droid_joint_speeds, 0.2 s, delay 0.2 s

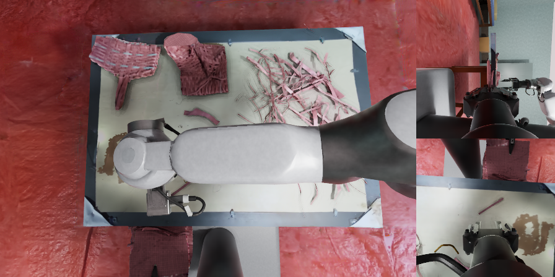R joints 4 85 -75 88 -22 7 -73, 281 114 43, -10 0 -99, -8 100 0, 45. L joints 112 -83 -12 -52 -106 -9 85, 1 192 -23, 99 1 -12, 12 0 99, 4. Camera 300 1 698, 12 4 -99, 0 -100 -5

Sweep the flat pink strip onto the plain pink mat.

[-0.12, 0.04, -0.19, 0.02, -0.27, -0.21, 0.12, 0.49, 0.00, 0.00, 0.00, 0.00, 0.00, 0.00, 0.00, 1.00]
